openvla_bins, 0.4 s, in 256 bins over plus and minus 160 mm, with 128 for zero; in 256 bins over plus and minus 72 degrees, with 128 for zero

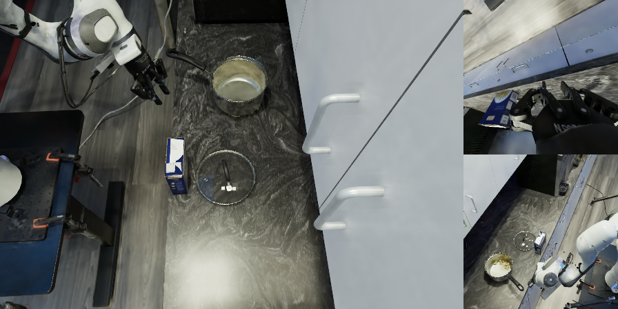R -214 -178 1024, 38 64 67, 40 -77 50, 44. Camera 880, 0 -46 -89

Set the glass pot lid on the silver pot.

167 144 50 134 145 159 127
